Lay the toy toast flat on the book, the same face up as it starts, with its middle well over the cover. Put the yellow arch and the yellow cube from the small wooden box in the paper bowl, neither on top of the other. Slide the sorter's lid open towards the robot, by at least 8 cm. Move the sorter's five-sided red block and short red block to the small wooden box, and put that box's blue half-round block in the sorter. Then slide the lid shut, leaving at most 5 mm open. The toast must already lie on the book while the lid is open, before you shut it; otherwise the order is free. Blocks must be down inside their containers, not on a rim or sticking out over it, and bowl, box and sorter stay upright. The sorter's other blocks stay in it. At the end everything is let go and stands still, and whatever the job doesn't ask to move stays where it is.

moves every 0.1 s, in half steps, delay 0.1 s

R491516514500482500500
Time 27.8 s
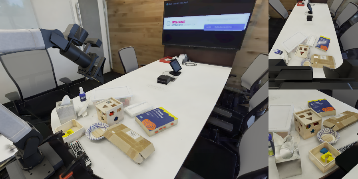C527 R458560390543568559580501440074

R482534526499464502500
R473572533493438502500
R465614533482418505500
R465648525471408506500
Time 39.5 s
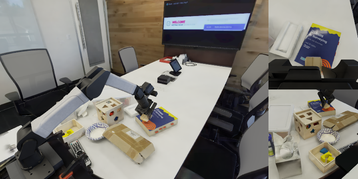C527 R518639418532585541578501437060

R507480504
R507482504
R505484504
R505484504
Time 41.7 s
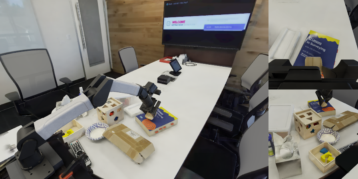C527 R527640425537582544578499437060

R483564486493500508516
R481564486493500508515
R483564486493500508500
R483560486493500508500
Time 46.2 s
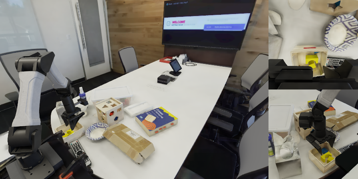C527 R399643401512599494576487436074

R507492511509504499500
R505492510507502498500
R505490510507502498500
R503486511506500500500
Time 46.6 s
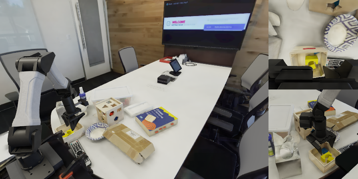C527 R400644401512599495575487435074

R501486511
R500490508
R499496504
hold
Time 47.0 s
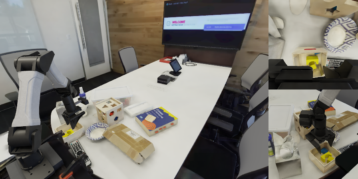C527 R400642402512599498575489434074

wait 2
R501508498497500497500
R500514500498500493500
R498524499496500492500
R494532500496500492500
R494536500495500496500
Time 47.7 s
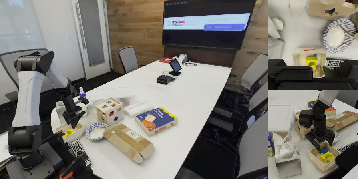C527 R401643403515599498574488434074

R492536498
R492532500
R491528501
R494530500
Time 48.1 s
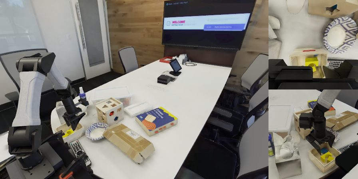C527 R401645402515599497574486434074

R492532498
R492536498
R493538496
R493542496
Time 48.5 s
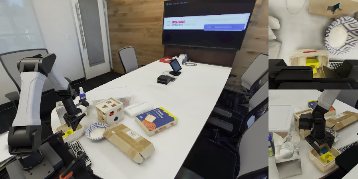C527 R401647403515599498574487434074

R492542498
R492542498
R492542498
R493538496
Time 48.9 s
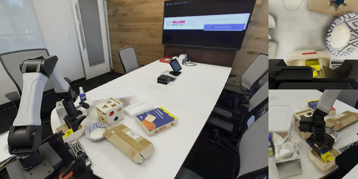C527 R401651402515599497574486434074

R494534492494498498500
R492528491
R493524489494498498500
R494520494
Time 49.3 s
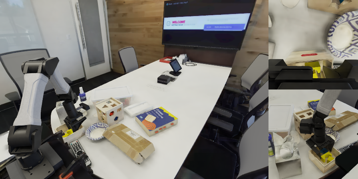C527 R401653402516599497574486434074

R493518496
R494518494
R495518496
R495514496
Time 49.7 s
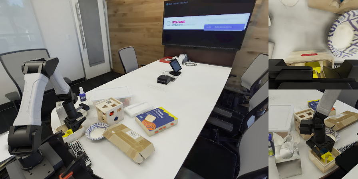C527 R400654401516599496574485434074

R496508499
hold
hold
hold
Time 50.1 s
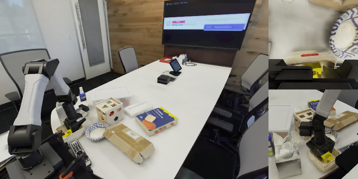C527 R400656401516599495574484435074

R500500500500500500466
R500500500500500500466
R501500498500500500479
R501500498500500500480
